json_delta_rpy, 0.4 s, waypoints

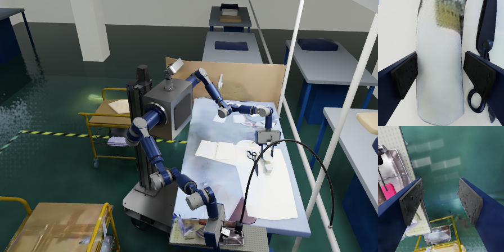R 631 -620 177, 17 2 -98, 12 -99 0, 47. L 662 212 47, 17 -33 -93, -89 -46 0, 59. Base. Head 6 52. Camera 829 -1323 1284, -36 74 -56, 90 44 0

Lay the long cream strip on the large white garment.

{"right": {"position": {"x": -0.1, "y": -0.1, "z": 0.0}, "grip": 0.54}, "left": {"position": {"x": 2.8, "y": -0.1, "z": -12.9}, "rotation": {"roll": -0.1, "pitch": -0.5, "yaw": 0.0}, "grip": 0.22}, "base": {"forward": -0.1, "left": 0.0, "turn_left": 0.0}, "head": {"pan": -0.1, "tilt": -0.1}}
